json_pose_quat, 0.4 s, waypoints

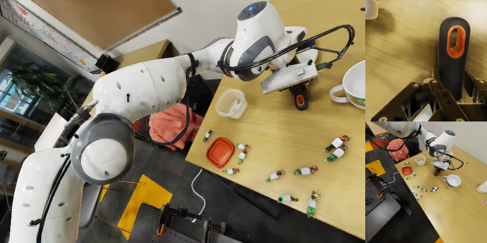R 685 -312 22, 1 0 -100, -19 98 0, 35. Camera 239 -514 631, 37 72 -59, 26 -69 -67
{"arm": {"position": [0.685, -0.312, 0.022], "rotation": [0.003, -0.096, 0.995, 0.002], "gripper": 0.035}}

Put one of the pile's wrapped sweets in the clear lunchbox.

{"arm": {"position": [0.679, -0.312, 0.069], "rotation": [0.001, -0.064, 0.998, 0.000], "gripper": 0.056}}
